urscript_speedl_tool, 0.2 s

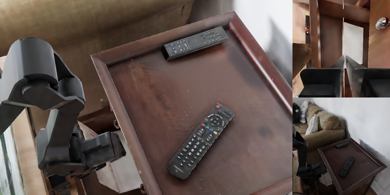R -127 862 347, 19 91 37, 88 -32 35, 1. Camera 1013, 0 85 53, 100 0 0

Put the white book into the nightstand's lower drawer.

speedl(in_tool([-0.014, -0.025, 0.025, 0.21, 0.06, 0.14]), a=5)
rq_move(255)
